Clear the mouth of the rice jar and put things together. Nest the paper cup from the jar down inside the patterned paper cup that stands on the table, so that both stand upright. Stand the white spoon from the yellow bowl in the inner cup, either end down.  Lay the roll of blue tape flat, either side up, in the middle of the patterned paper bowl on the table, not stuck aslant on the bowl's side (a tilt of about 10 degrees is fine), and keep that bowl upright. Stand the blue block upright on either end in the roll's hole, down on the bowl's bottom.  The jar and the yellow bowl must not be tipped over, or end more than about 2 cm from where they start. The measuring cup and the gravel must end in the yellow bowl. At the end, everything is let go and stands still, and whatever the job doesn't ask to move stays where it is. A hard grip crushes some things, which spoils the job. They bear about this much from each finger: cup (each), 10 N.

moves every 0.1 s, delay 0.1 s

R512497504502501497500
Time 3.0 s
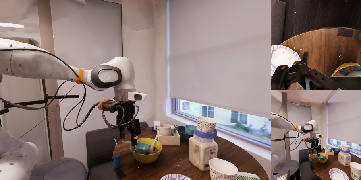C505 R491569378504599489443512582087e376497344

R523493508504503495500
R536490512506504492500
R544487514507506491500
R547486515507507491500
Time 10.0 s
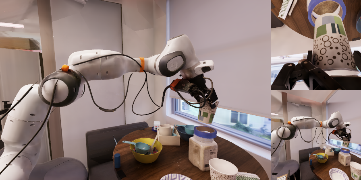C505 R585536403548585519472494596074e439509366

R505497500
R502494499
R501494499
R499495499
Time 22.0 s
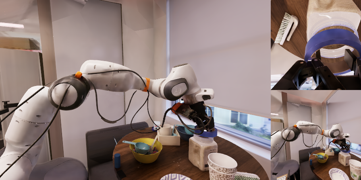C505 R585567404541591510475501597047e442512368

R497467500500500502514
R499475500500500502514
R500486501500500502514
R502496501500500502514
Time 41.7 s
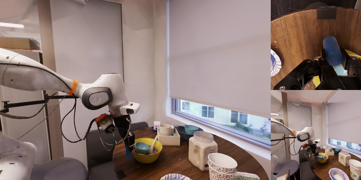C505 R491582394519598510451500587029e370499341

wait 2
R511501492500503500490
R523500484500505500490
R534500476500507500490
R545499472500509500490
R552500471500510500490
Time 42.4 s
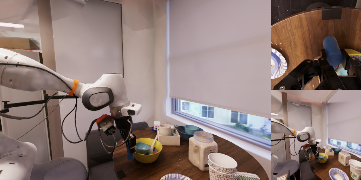C505 R494582389519598510454500589029e371499341

R545501479499507500490
R546502479499507500490
R548501478499507500490
R552500474499508499490
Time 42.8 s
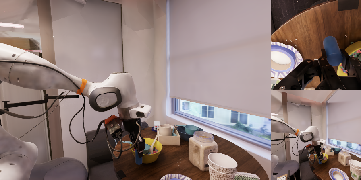C505 R505582381519598509462499593029e379497343

R545500478499507499490
R546501477498507499490
R548502476498507500490
R552501473499508500490
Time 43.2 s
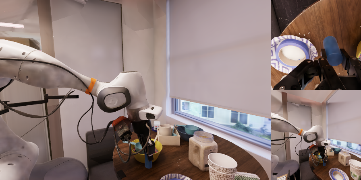C505 R515581374520598507469499595029e386495346

R545502478499506500490
R546503477499507500490
R548503477499507500490
R552502474500508499490
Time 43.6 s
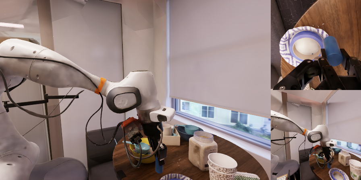C505 R523581368520598506475500597029e393495348

R544503479500507499490
R538516485500506500490
R531526491501504500490
R527532494501504500490
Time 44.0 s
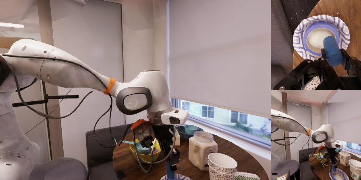C505 R532582361520598503481501598029e401495350

R525532494501503500490
R521524495502503499490
R517520497
R514517499
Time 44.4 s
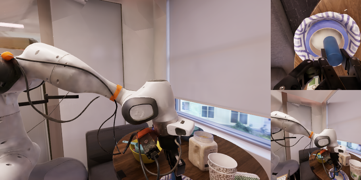C505 R536590359520598502483501599029e407496352

R511516500
R510516500
R509517499
R508517499
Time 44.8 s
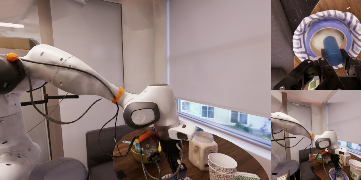C505 R537593359520598502484501599029e409496352

R508517499
R508515499
R508512499501500499524
R507509499501500499524
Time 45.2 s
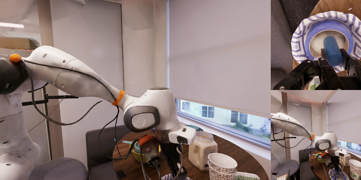C505 R537596359520598502484501599029e410496352

R507507499501500499524
R507506499502500499517
R507506499502500499508
R506506499
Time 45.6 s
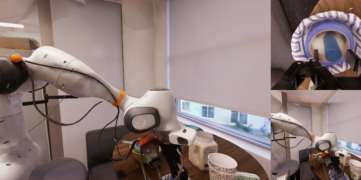C505 R537597359520598503484501599054e411496353

R505505500
R503503501
R502500502
R501498502
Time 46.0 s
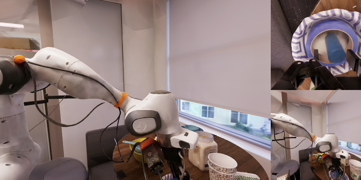C505 R538598359521598504484500599054e412497353

R501497501
R501497500
R501498499
hold
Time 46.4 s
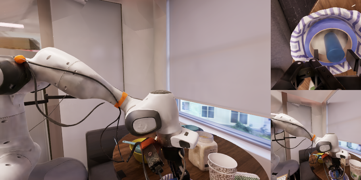C505 R539598359521598504484500599054e412497353

hold
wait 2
R499485500
R499471500
R496457514498496502488
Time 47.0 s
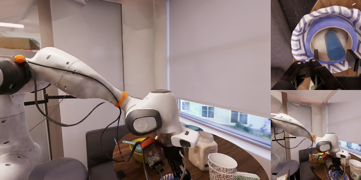C505 R539597359521598504484500599054e412497353

R493447528497492503488
R490457540496488504491
R489472545495486505500
R489486546494486506500
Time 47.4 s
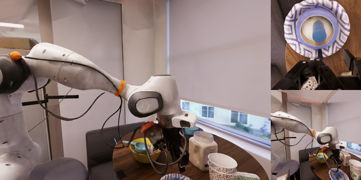C505 R539583370518598505474499597041e410496354

R492496532494489505500
R495498531494489505500
R497499533494488505500
R498498538493487505500
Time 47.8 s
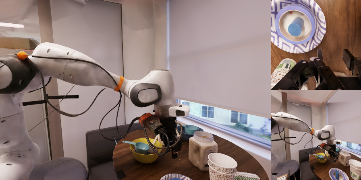C505 R536581381513599505464500593041e411496356

R499498531494489504500
R499498533493489504500
R499497534493488505500
R499496539493487505500
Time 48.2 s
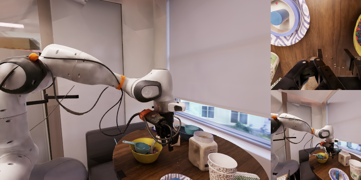C505 R534580392508600503453501588041e414497359

R500497531494490504500
R501497532493489504500
R500497534493488504500
R500496539493487504500
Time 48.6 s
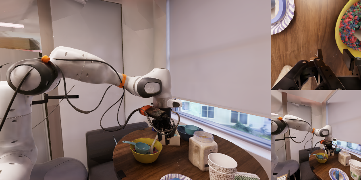C505 R533579405502600500441501581041e419499363

R501496532493490503500
R502496533493489503500
R502496534493488504500
R501496539493487504500
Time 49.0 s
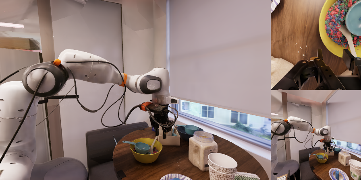C505 R531578417498600497431501572041e424502368

R503497531493490503500
R503497533493490503500
R503496532493490503500
R503496532493490503500
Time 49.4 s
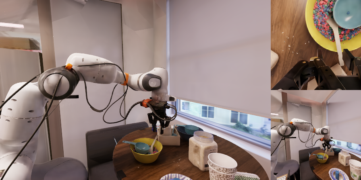C505 R530577428494600494423499564041e429505373

R504496529493491502500
R505497522494493501500
R506497517494494500500
R506497513495495500500
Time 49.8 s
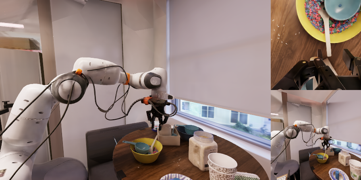C505 R529577437491599491418498557041e434509378

R505497511495496499500
R504497510495497499500
R503498509495497499500
R503498509495497499500
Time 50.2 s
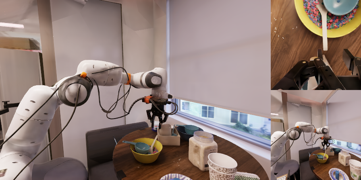C505 R529576440490599490416497554041e436512381

R503498508495497499500
R504498507495498499500
R504498504495499498500
R504499501495499498500
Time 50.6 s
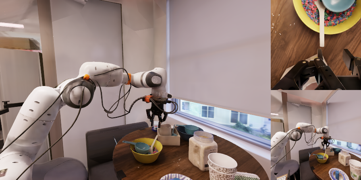C505 R529576443489599489414496551041e438514383

R504499499496500498500
R503499498496500498500
R503498498496500498500
R502498497496500498500
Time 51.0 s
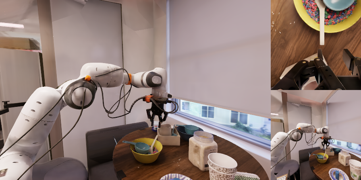C505 R529576444489599488414497551041e439515383

R502499499497500498500
R501500500498501498500
hold
hold
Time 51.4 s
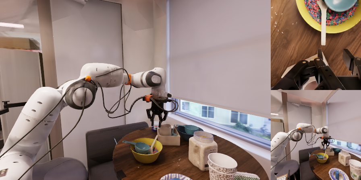C505 R530576444491599486413499550041e439515384

hold
hold
hold
hold
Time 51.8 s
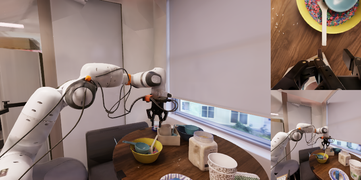C505 R530576443491599485414500551041e439515384

hold
hold
R501508496
R502517491
R502530487500501500500
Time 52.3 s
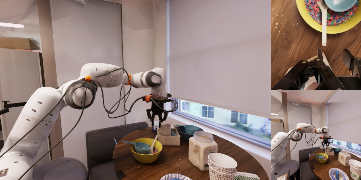C505 R530576443491599485414500551041e439515384

R500541483
R498532485
R495527487
R493522489
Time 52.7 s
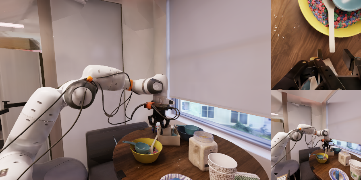C505 R532588440491598484415501553041e439515384

R492513492502500500480
R492506492501500500480
R493500493501500500483
R494497494502500499493
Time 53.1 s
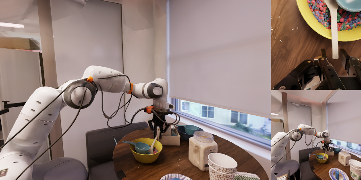C505 R531592439490598484415500552021e439515383

R495497495
R495497495
R494498495
R495500497
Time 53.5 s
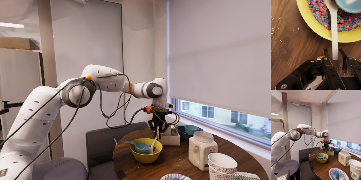C505 R531591438492598485415501553021e437513382

R496501499
R498502501
R500502502
R501501502500499501478
